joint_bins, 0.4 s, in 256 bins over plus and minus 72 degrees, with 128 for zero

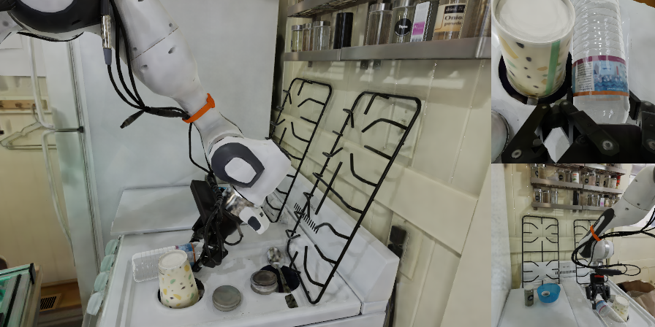R joints 6 29 -6 -116 17 111 -10, 442 59 28, -53 23 -82, 9 97 21, 63. Camera 258 -541 488, 45 84 -32, 89 -46 5

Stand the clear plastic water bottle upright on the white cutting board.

135 98 127 104 123 150 144 68
